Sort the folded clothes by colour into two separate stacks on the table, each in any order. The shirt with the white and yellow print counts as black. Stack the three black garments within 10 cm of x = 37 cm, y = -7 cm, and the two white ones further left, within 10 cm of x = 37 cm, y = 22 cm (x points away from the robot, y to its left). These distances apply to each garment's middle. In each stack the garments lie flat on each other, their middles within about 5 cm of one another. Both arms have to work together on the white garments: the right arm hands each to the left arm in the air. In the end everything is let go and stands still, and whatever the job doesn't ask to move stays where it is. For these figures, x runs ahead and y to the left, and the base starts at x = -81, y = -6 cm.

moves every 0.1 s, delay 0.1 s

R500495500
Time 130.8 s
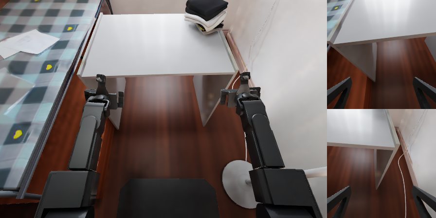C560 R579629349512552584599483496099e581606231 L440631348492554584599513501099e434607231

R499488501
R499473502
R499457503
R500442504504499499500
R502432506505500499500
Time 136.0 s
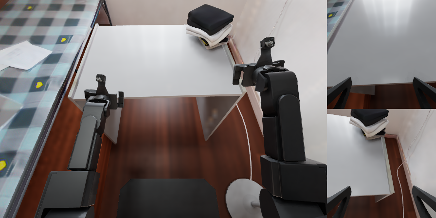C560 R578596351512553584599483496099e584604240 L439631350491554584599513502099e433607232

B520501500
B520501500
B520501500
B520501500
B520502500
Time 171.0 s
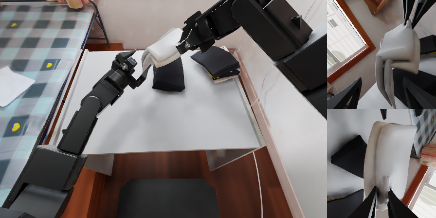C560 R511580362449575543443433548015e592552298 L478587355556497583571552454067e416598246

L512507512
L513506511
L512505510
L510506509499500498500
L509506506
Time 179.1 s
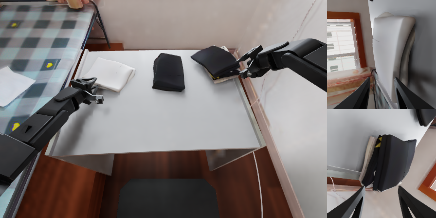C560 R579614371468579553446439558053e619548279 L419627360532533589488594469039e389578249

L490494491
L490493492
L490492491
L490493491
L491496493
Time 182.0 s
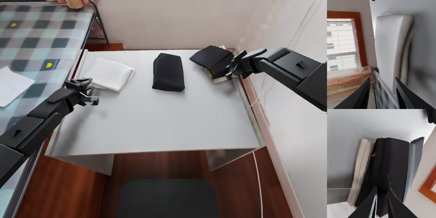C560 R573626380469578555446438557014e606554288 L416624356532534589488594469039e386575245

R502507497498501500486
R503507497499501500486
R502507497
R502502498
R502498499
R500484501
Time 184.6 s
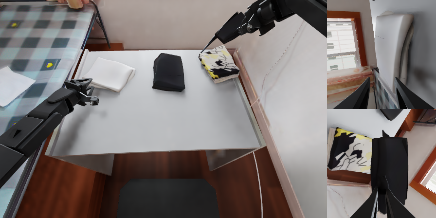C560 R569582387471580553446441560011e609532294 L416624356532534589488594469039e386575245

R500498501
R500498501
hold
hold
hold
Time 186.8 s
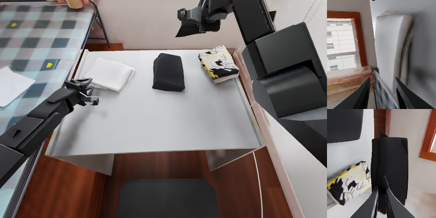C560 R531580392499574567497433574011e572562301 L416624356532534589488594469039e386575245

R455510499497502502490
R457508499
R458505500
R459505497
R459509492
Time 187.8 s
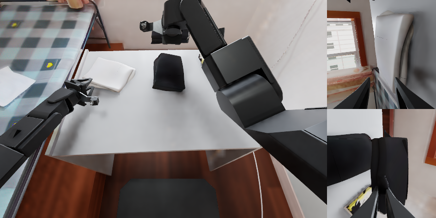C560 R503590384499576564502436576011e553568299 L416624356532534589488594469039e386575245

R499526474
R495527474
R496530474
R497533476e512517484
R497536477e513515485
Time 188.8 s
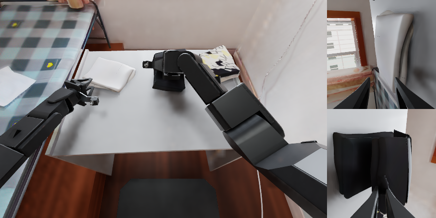C560 R503614368500574568503432574011e560585285 L416624356532534589488594469039e386575245

R498542486497499498490
R499537486497499498490
R500533486496499498490
R500521490497499498540e504501499
R501514492498499497540e504499501
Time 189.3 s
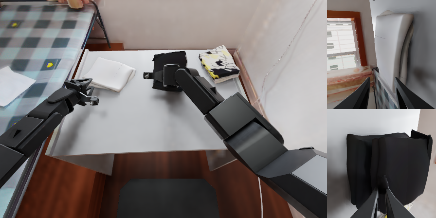C560 R502625365499574567503433574014e560588282 L416624356532534589488594469039e386575245

R502510493498499497533
R501506496499499498512
R499502493
R500499490
R499491484
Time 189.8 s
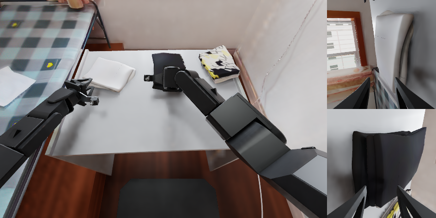C560 R503626364500575566502434575049e561588282 L416624356532534589488594469039e386575245

R497484479
R496482476
R497482476
R497487481
R498492486e504503496
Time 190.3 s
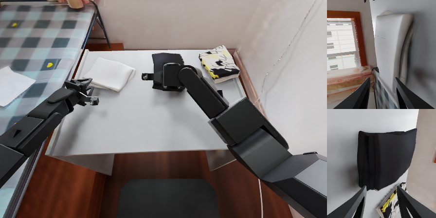C560 R503615357501575566501434575049e563590279 L416624356532534589488594469039e386575245

R499501490e504501498
R501505494
R498508494
R497507494
R497508493
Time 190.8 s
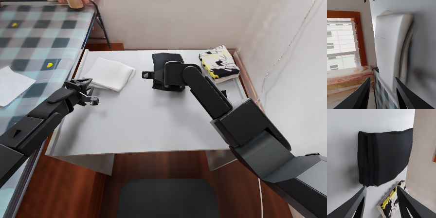C560 R504613355500575566502434575049e564590278 L416624356532534589488594469039e386575245

R498506495
R498505496
R499504497
R499502499
hold
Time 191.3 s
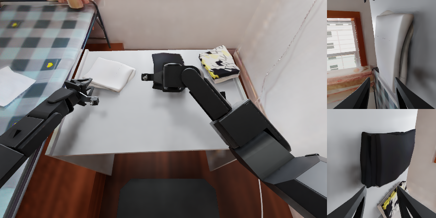C560 R503614354500576566501434576049e565590278 L416624356532534589488594469039e386575245

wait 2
R505501500500500499509
R510501500500499499509
R523500502500497499506
R535499503500496499500
R542498505500497498500
R540496506500497499500
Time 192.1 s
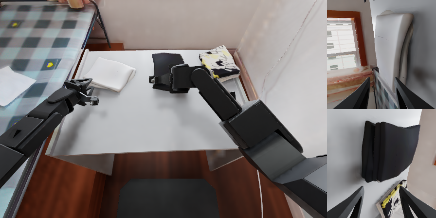C560 R511616354498576564495436576057e572589277 L416624356532534589488594469039e386575245

R538494507501496500500
R540493509501497499500
R542493510501497498500
R538491512501497500500
R539492512502497499500
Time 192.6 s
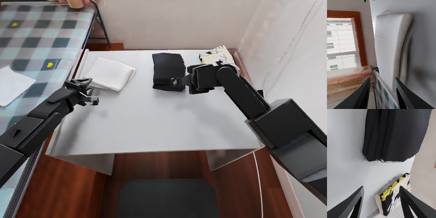C560 R528618355494578562488438577057e588584275 L416624356532534589488594469039e386575245

R540493511501497498500
R541494512501496498500
R539495512501496498500
R541498512501497497500
R540500512500497497500
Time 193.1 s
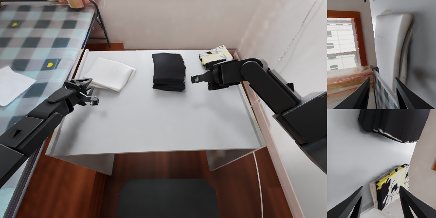C560 R545616358488577562481437575057e602575275 L416624356532534589488594469039e386575245

R542501513499498497500
R543500514500498497500
R542500514500498497500
R540502512499498497500
R530500510
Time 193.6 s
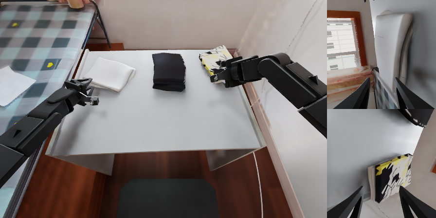C560 R561617363485578560473438574057e611566274 L416624356532534589488594469039e386575245

R525499509500500498500
R520498508
R522498508500500499500
R521497508
R519497507
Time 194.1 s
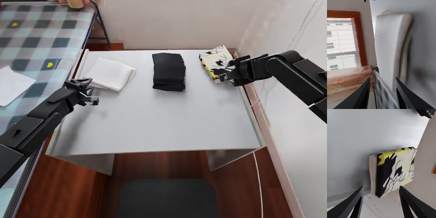C560 R569618365484579559470439573057e614561275 L416624356532534589488594469039e386575245

R514497506501500499500
R513497506
R514497506
R515496506
R515496506500500499500
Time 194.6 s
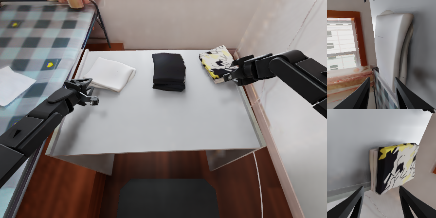C560 R572619366484579559469439573057e616559275 L416624356532534589488594469039e386575245

R512496505
R510496505
R507496504
R506496504
R506496504
R506496503
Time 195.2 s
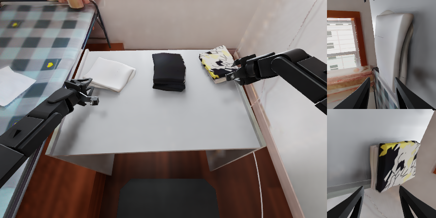C560 R574619367484579559468439573057e616558275 L416624356532534589488594469039e386575245

R504498502
R502499501
hold
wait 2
R498504504
R498509507
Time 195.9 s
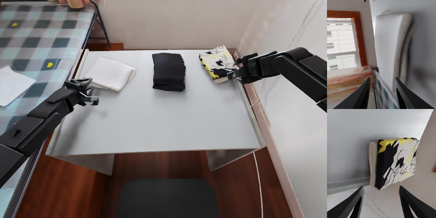C560 R576618367484579559468439573057e616558276 L416624356532534589488594469039e386575245

R496520514500499499500
R489528518
R485531518499498501500
R488529517
R494523512
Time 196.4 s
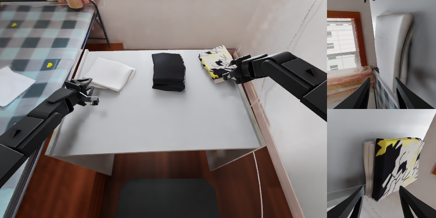C560 R575627375483578560467438571057e610559281 L416624356532534589488594469039e386575245

R495518510
R494510505499500500460
R493506502499500500460
R492502501500499501460
R491502501500499501476
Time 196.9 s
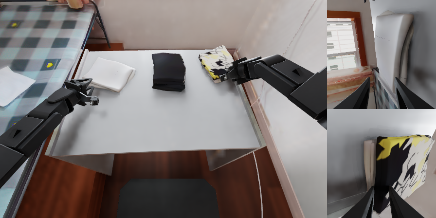C560 R576632378484578560467439572018e605560285 L416624357532534589488594469039e386575245

R492505499499499500488
R492506499499499500492
R492505499499499500492
R493505499499499501492
R493499500
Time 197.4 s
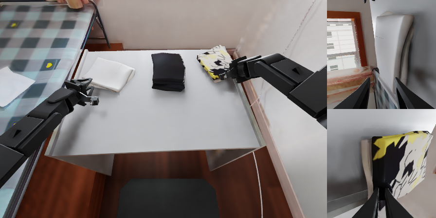C560 R575631379484578560467438572009e605560285 L416624356532534589488594469039e386575245

R493494500
R492478503
R494464506
R494445512503499501492
R498431517505500501492
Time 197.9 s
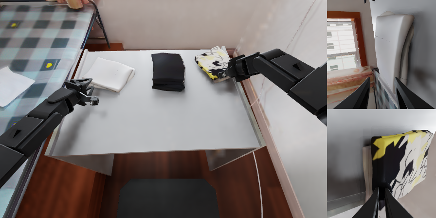C560 R572628378484582555466443575008e605558287 L416624356532534589488594469039e386575245

R502426518506500501492
R503428517505500501492
R503430515504500501492
R503430515504500501492
R503434514505501501492
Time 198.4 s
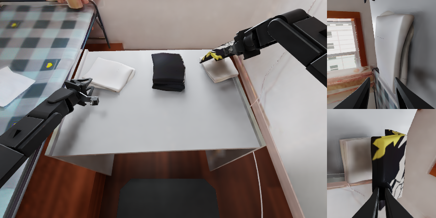C560 R570598384484582555465443574009e607546291 L416624356532534589488594469039e386575245

R504441513505501501492
R503457509504500502492
R503468506503500502492
R504481503
R504486503503501501492
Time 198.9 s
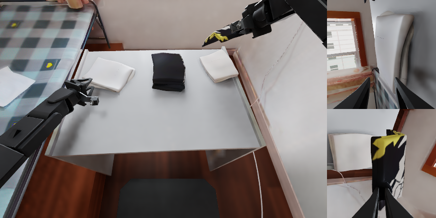C560 R570584387485581557466441573009e608539293 L416624356532534589488594469039e386575245

R504488502503501501492
R503488502502500502492
R502489501
R504489502
R504489502
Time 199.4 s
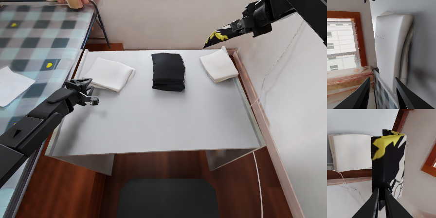C560 R569583387484580557466441573009e608538293 L416624356532534589488594469039e386575245

R504491502
R502496501
hold
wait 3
R494501500501502500492
R489501500501503501492
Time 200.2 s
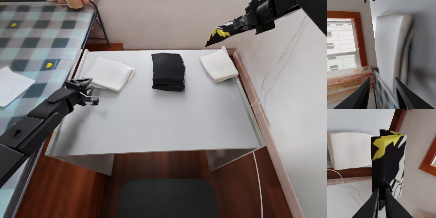C560 R571580388484579559467439572009e608538293 L416624356532534589488594469039e386575245

R472504500500504502492
R458508500499506503492
R444509501500505505492
R446507501500506504492
R453506501500507504492
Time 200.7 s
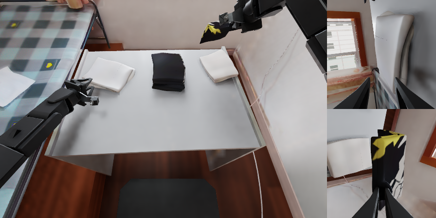C560 R558579389493577563479437575009e598548296 L416624356532534589488594469039e386575245

R454506501500507505492
R454508500500507504492
R454510500499507504492
R453511500498505504492
R454511500498505504492
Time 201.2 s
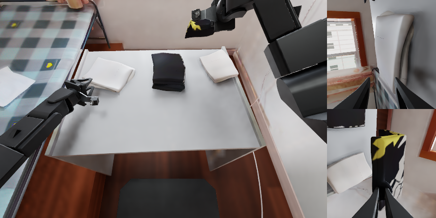C560 R541579390498575566492434574009e584557300 L416624356532534589488594469039e386575245

R457511499498505503492
R455511499498503503492
R454512498498501502492e469502506
R456511498497501500492
R458511498497500499492
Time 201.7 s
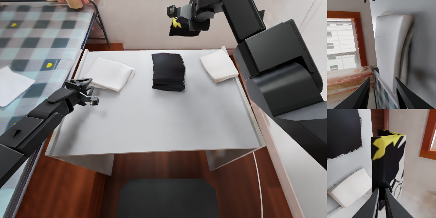C560 R522580391500575567502434575009e567560303 L416624356532534589488594469039e386575245

R454506500
R455507496
R458510491
R470519480499498498492
R479529471498498498492
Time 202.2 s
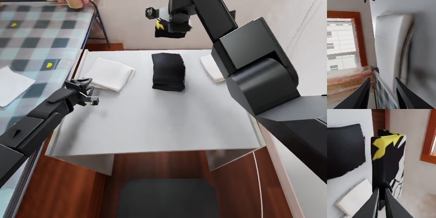C560 R507581391500575567503433575009e557561304 L416624356532534589488594469039e386575245

R487536466498498499492e504532481
R490532467e508528482
R495526472501498498492
R500526475
R497531474
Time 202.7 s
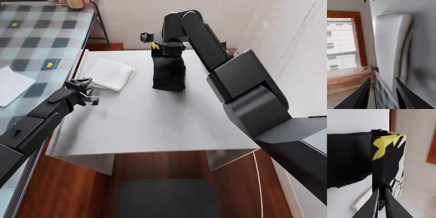C560 R503594378500576565502435576009e558572296 L416624356532534589488594469039e386575245

R496536474
R497536478
R498536481
R498537484e507511489
R499538485e507509491
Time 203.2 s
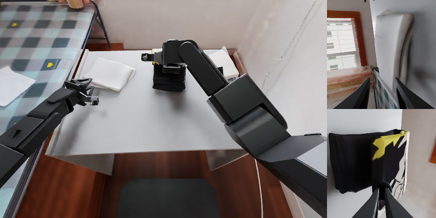C560 R503609369500574567503433574009e561582288 L416624356532534589488594469039e386575245

R500539487498498498492
R499541487498499498492
R501539488497499497492
R502533489496499497492
R502520493498500497540
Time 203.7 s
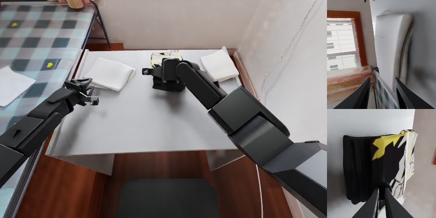C560 R502621365498575566502434575009e562584285 L416624356532534589488594469039e386575245

R502512495498500498540
R500510494498500498534
R501509494498500498514
R500505492
R500502490
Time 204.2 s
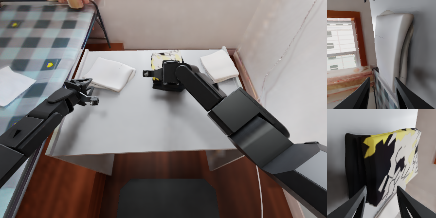C560 R503621366500575567501433575049e563585284 L416624356532534589488594469039e386575245

R498493484
R498487478
R498482477
R498480478e506506492
R498486483e505504494
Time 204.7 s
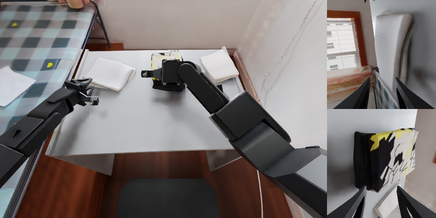C560 R503614359501576565501435576049e564587282 L416624356532534589488594469039e386575245

R499492488
R499502491
R499506493
R500508495
R500508495
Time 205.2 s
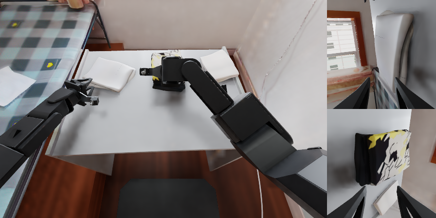C560 R502609356500575567501433575049e565587282 L416624356532534589488594469039e386575245

R500508495
R500508495
R500507496
R500504498
R500502499
R500502499
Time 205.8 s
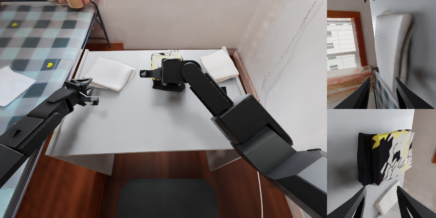C560 R502610355500576566500434576049e565588281 L416624356532534589488594469039e386575245

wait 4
R505501500500499500489
R511501501500498499489
R525500502500497499493
R533498503500496499500
R539496506500496499500
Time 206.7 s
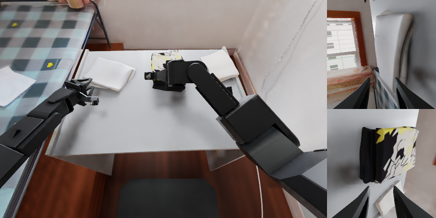C560 R508612354499577564496436577037e570587280 L416624356532534589488594469039e386575245

R538495507500496499500
R538494508501496499500
R537492509501496499500
R537493510501496498500
R536494511501496499500
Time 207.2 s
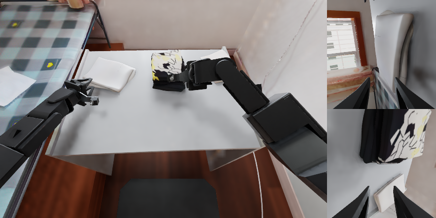C560 R526614355495579561489439579037e586582278 L416624356532534589488594469039e386575245

R537496511501495498500
R538499511501495497500
R539502511501496497500
R537505509500496497500
R539508510499497496500
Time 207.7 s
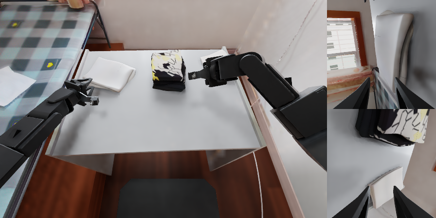C560 R542614359488579560481439577037e600574277 L416624356532534589488594469039e386575245

R539507512499497496500
R538507513499497497500
R539509512499497497500
R540510512499497497500
R536509510499497497500
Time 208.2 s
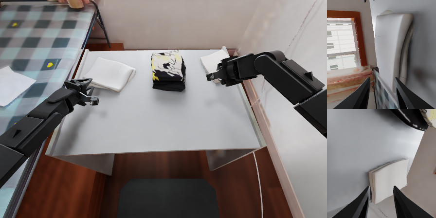C560 R558618363485580558474441576037e609565277 L416624356532534589488594469039e386575245

R528505508500499497500
R522504508500499497500
R518504507
R519502508500499498500
R518502506
